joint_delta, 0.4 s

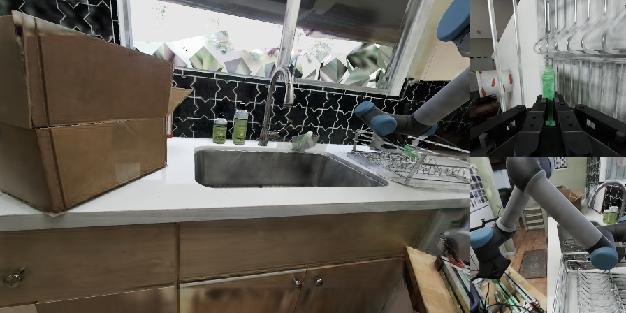R joints -192 -47 94 -150 -147 165, 656 -216 340, -6 -84 -53, 3 53 -85, 6. Camera -173 650 511, 94 -7 -33, -4 -99 10

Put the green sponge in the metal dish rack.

R502498501505503504540
